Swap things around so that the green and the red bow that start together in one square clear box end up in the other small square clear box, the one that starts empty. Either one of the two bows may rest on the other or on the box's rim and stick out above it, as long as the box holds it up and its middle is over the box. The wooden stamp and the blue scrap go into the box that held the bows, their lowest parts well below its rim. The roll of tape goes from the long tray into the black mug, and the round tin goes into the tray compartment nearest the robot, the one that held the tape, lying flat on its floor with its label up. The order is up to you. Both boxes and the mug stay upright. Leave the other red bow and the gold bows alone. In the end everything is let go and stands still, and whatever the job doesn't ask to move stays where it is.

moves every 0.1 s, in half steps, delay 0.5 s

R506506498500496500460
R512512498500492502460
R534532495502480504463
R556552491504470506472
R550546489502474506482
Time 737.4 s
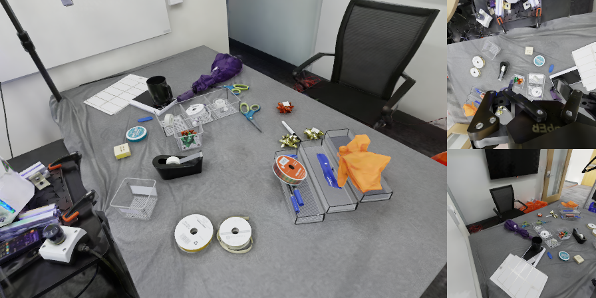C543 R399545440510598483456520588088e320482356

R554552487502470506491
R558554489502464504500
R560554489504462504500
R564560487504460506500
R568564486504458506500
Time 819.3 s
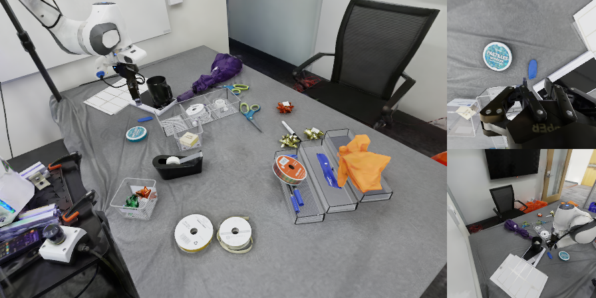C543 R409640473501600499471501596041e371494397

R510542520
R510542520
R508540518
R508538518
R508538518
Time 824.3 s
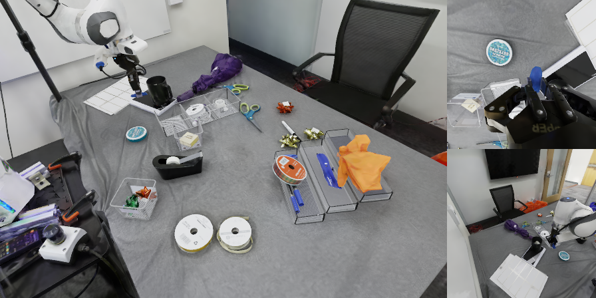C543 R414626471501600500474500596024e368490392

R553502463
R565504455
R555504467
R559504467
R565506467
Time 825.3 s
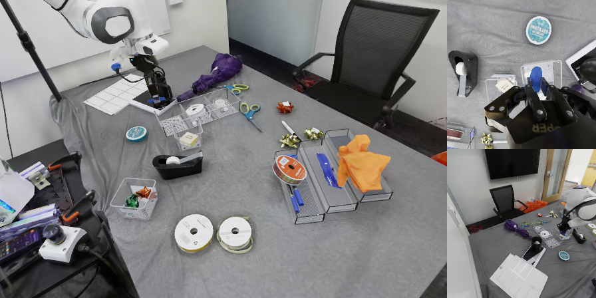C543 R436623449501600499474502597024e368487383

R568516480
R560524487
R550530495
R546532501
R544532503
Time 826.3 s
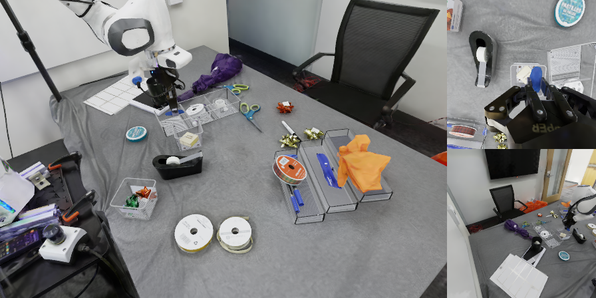C543 R453627433500600499475501597024e376490381

R538520507
R534518511
R530514513
R528512515
R528510515
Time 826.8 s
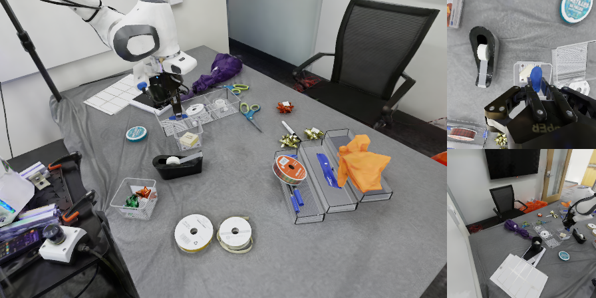C543 R456630431499600499475501597024e379492381

R526510515
R526510515
R522510513
R516508508
R508504506
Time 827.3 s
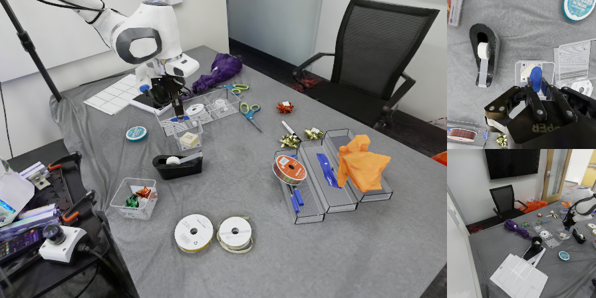C543 R457631431499600499475501597024e380493381

hold
hold
R496496500
R496496500
R496496500
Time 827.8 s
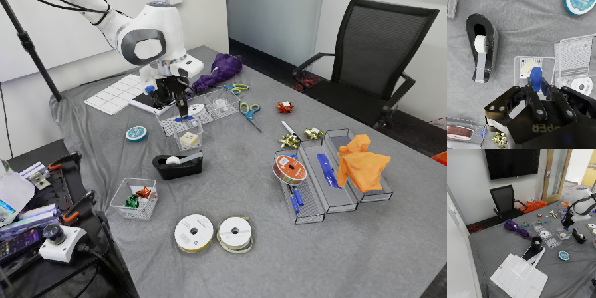C543 R460633432500600500473500596024e382494382

R496496500
R496496500
R496496500
R496496498
R496496498
R496496496
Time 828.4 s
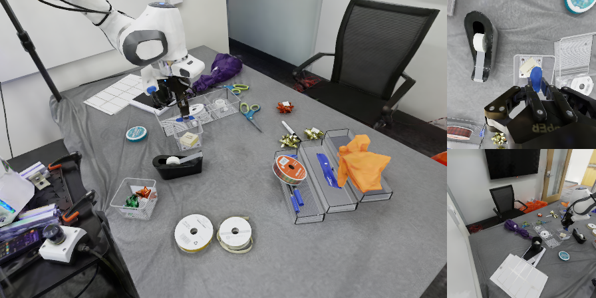C543 R461633432500600501473499596024e383495382

R496498496
R496498496
R496500496
R494500496
R494500498
R494500498
hold
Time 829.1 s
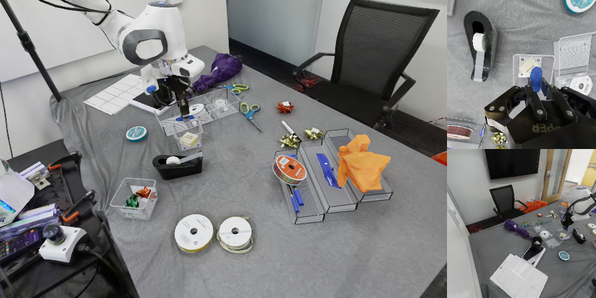C543 R461632433500600501473499596024e383495382

hold
hold
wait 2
R502510500500502500490
R502518500
R504544502
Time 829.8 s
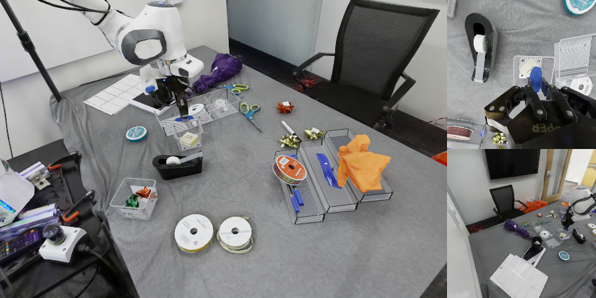C543 R460632432500600500473500596024e383495382

R506570504
R508586506
R510592506
R512578506
R514562508
R516546508
R518534510
R520526510
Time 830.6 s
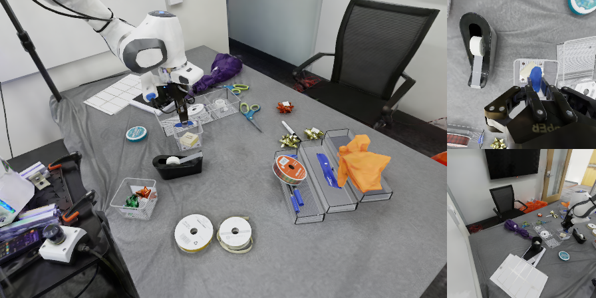C543 R459639431499600500474499596024e385497383

R520524510
R520522508
R520520508
R520520508498502496514
R520518508498500496512
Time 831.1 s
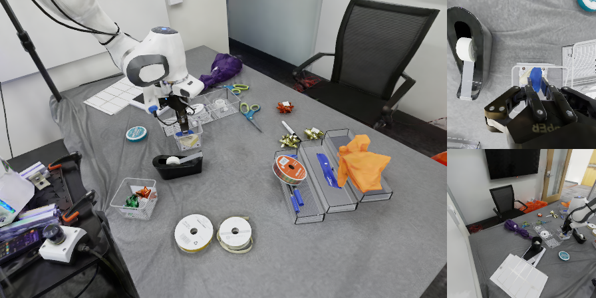C543 R458647431498600501474498597024e389501385

R520518510498500496512
R518516508498502498506
R512504506
R506492504
R500460500
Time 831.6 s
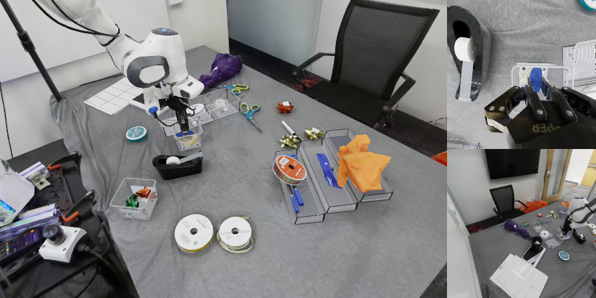C543 R458648431498600501474499597027e390501385

R494434496
R476398499498508500500
R458368501498518502500
R426380506498524504500
R396404510500524506500
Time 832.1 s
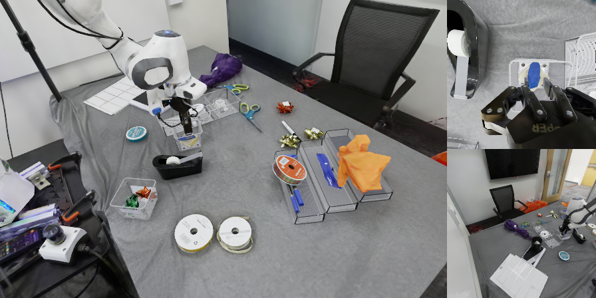C543 R461650433500600501475499597036e390502386

R376432509500524506500
R368460507500522508540
R366474505500522506540
R370482505500522506540
R372484507502520504540
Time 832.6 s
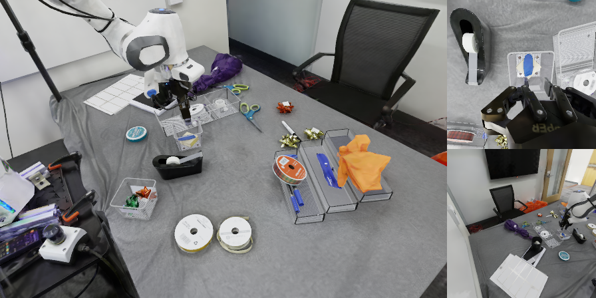C543 R460634436503600500483500599036e383496384

R376486509502520502531
R378486509504520502522
R380488507504522502514
R384488507504522502505
R392490503502520500500
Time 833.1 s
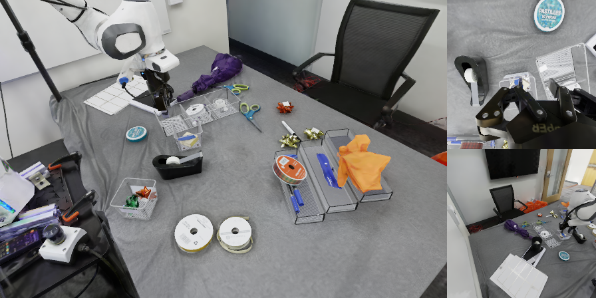C543 R442631440501600499494501600061e373490384

R412488498502516500500
R428498494502516500500
R440504491502514500500
R448510489502512500500
R454510489502510500500
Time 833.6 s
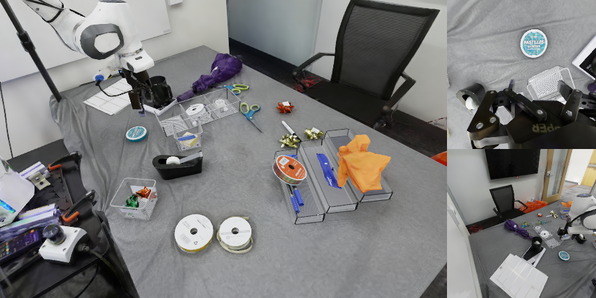C543 R424631446500600499506501600087e365486384

R460508489502510500500
R464508491500508500500
R468508491500506500500
R470508491
R470510491500504500500
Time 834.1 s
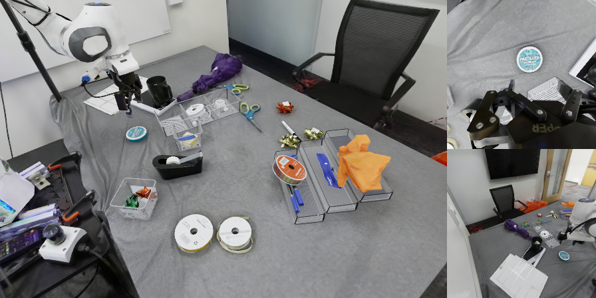C543 R413634448500600500515500599087e362485384

R474510489
R478506489
R482502490
R484500488
R486498488
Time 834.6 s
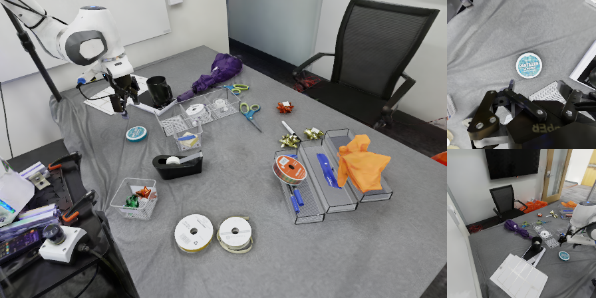C543 R410635448500600500518500598087e362486385

R486498488
R488498488
R492494490
R498492492
R502490494
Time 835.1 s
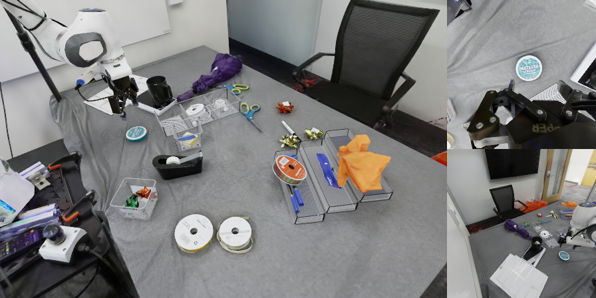C543 R408636449500600500520500598087e362486386

R502492496
R502496496
hold
hold
hold
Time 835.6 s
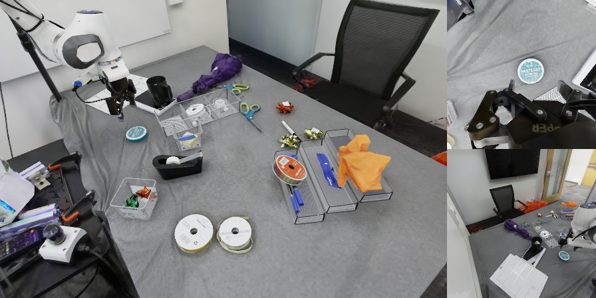C543 R406637448500600500519500598087e361486385

hold
hold
R500510502
R502518502
R502542502
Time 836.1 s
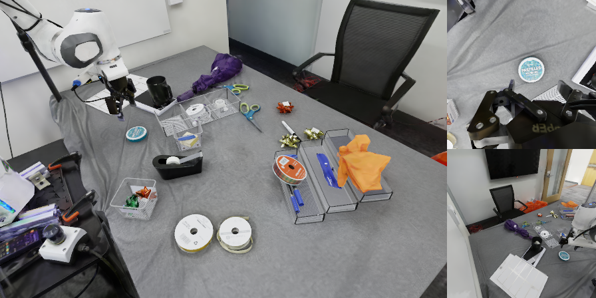C543 R407636447500600500519500598087e361485385

R504566504
R506592508
R508608510
R508600512
R508586518
R512568520
R512556520
R512548518
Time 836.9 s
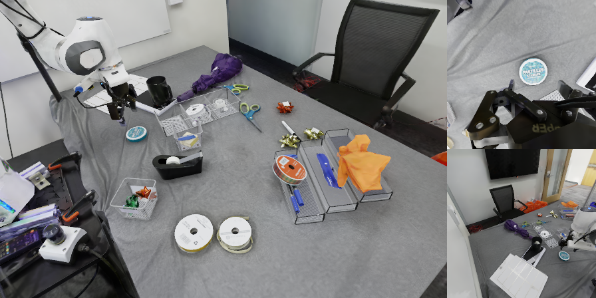C543 R406643446501600500519500598087e365488388

R512546514
R510540512
R510536510
R508530508
R508526508
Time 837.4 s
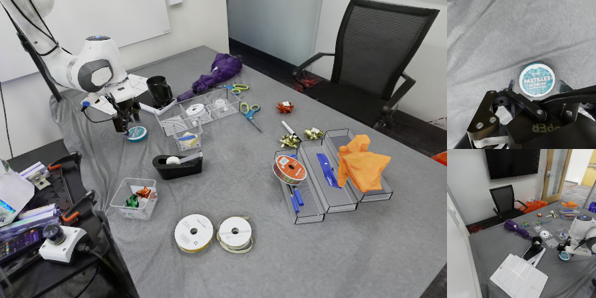C543 R406655446499600500519500598087e374494395

R510522508
R510518508
R512516510
R512516510
R510514510500502498480
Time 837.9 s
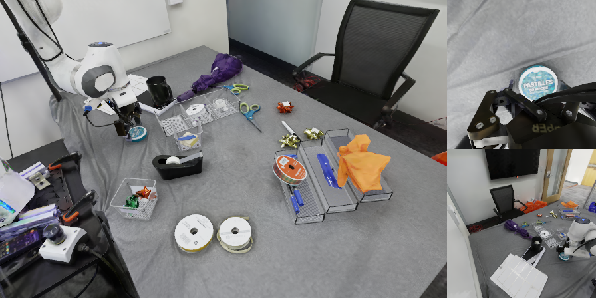C543 R406659446499600500519500598087e376497398

R508512508500502498480
R504508506500502500483
R502506502500500500490
R502506500500500500490
R502506500500500500490
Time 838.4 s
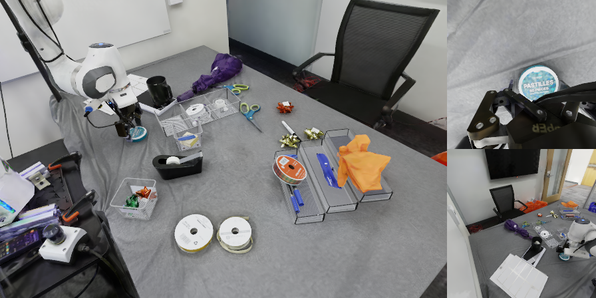C543 R406660447500600500520500598086e376498399

R502496500
R502488500
R500460498
R498430498
R498386496
R498348488
R520334490
R540336491
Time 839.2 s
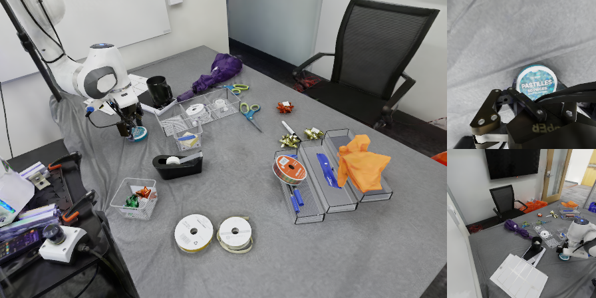C543 R407660448500600500520500598077e376498399

R556380495
R568424506496496504490
R574462516498498506490
R554486513498498508490
R560502519498496510490
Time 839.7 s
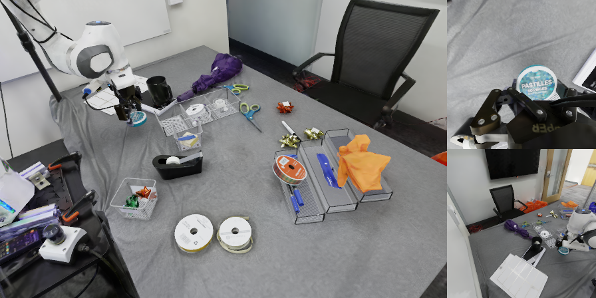C543 R412640452502600501522498598077e369490390

R565510524498496510490
R573512528498496508490
R563512523498496508490
R550522517498494508490
R538528511498494506490
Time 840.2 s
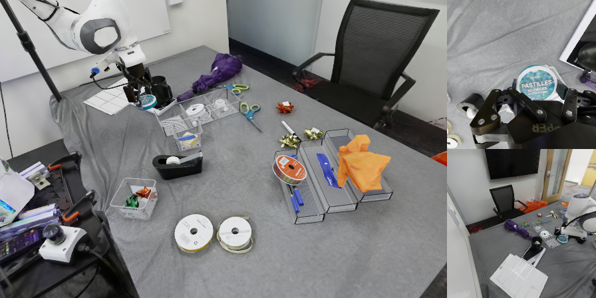C543 R424630454504600501523498597077e366487386

R530530507498494506490
R524528505498494506490
R522522503498494504490
R520516502498494504490
R518512500500494504490
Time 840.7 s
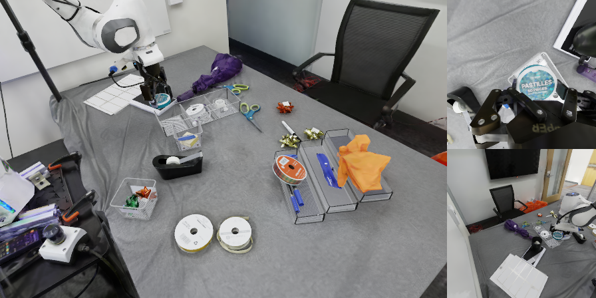C543 R436633460502600501524499597077e374493391

R516510500500494502490
R514510500500492502490
R514510500500492502490
R512506500500494502490
R510502500500494502490
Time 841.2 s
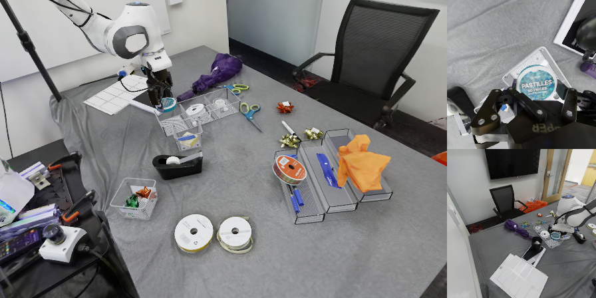C543 R439638461501600500524500597077e379497394

R506498498500494502490
R504496498500494502490
R504494496500494502490
R502494496500494502490
R502494496
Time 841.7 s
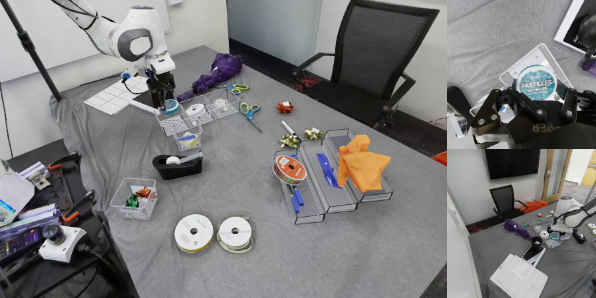C543 R440641461501600500524500597077e381499395

R500496494
R498496494
R496496496
R494496500
R494496502
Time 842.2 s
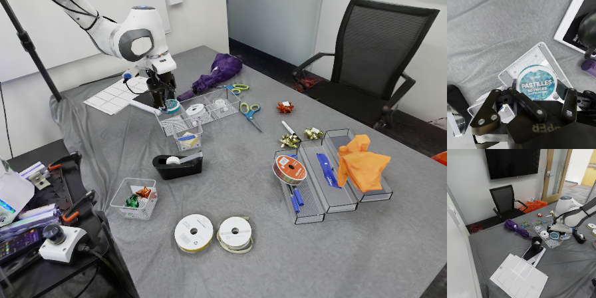C543 R441641462501600500522500598077e381499395

R494496502
R496496502
R496498500
hold
hold
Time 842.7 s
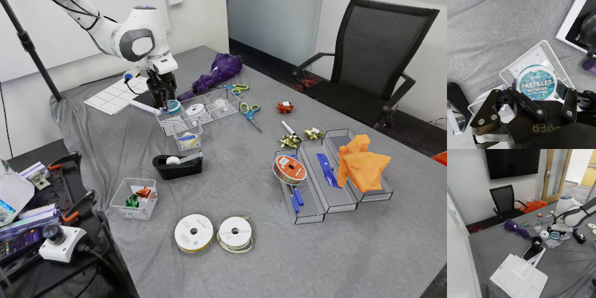C543 R442641461500600499521500598077e382499395

hold
hold
hold
R500506498
R502514498
R504542500
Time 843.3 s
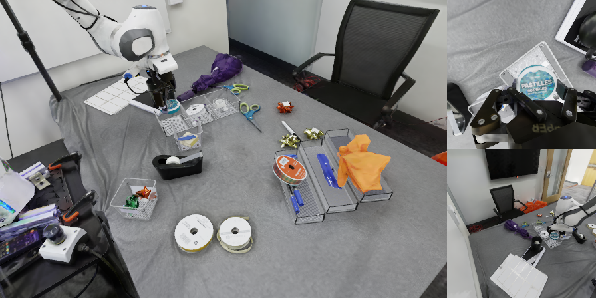C543 R441640461500600500521500598077e382499395

R508570500
R510588502
R516594508
R520584510
R520570512502498494490
R520552512502496494490
R518540510500496492490
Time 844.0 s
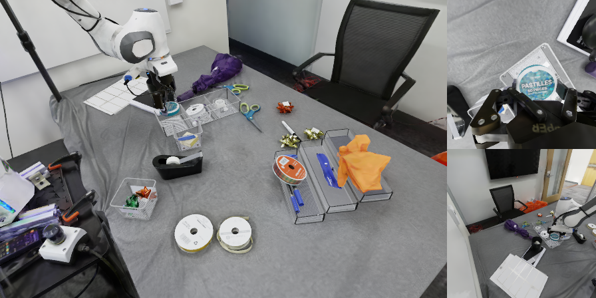C543 R440644461498600499521501598077e383500396

R516532508500496492490
R516528506500496492490
R514524506500496492490
R516522508500496492490
R516520508500496492514
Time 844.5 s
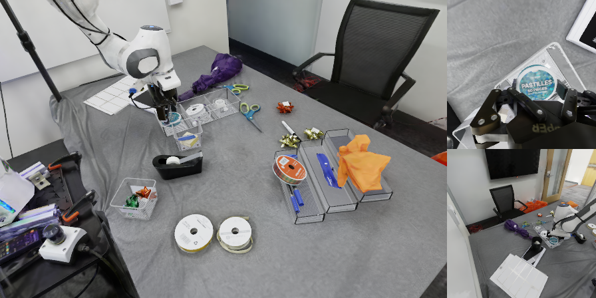C543 R440655460496600500523501597077e388506399

R516520508500496492507
R516520508500496492507
R512518506500498494500
R506504504
R504490502
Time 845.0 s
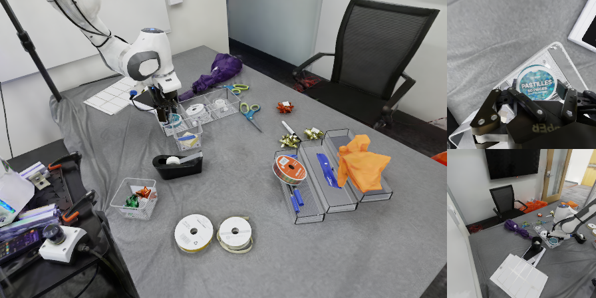C543 R440656460496600500523501597077e389508399

R502454500
R500422500
R494378496
R486344490
R478322483
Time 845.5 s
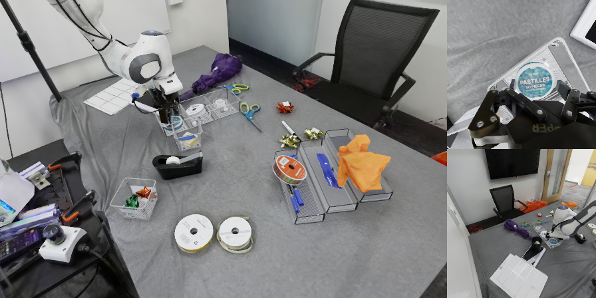C543 R442658461499600500520500598084e389509401

R472364479498504506500
R467366473498502506500
R465414471498502508500
R465448473500500508500
R467474475500500508500
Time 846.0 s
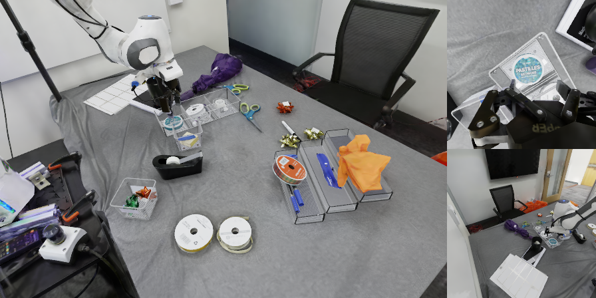C543 R445644464502600501520499598084e385503398

R469490475500500510500
R471492477500500510500
R472490479500500510500
R478488483500500506500
R484488488
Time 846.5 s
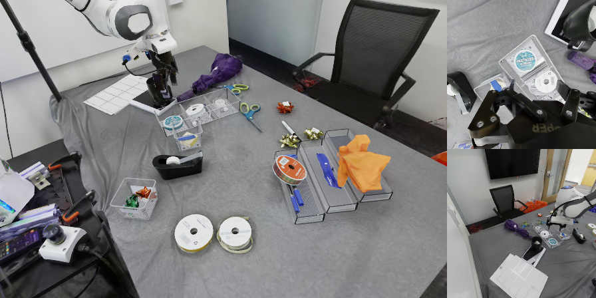C543 R446626464504600500521499598084e376494392

R490490494
R494496498
hold
hold
R504504502
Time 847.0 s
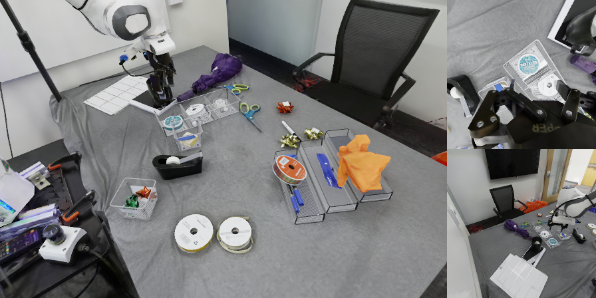C543 R443625461500600500521500598084e375493391

R504502502
R504502502
R504502502
R504502502
R504502502
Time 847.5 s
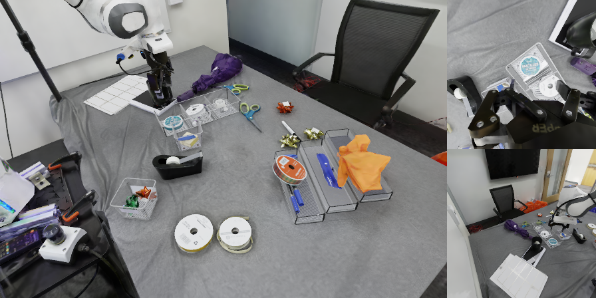C543 R441624461500600499521501598084e374492390

R504502502
R504502502
R504502504
R504502504
R504502504
R504502504
R504502504
R504502504
R504502502
R504502502
hold
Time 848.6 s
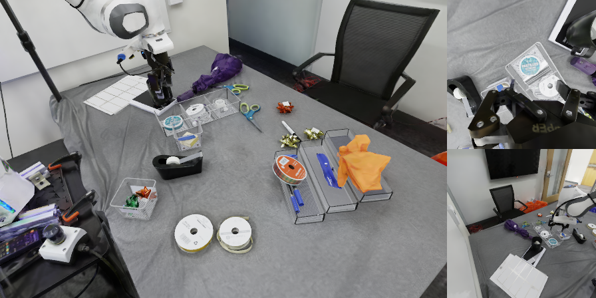C543 R442624461500600500521501598084e374492390

done
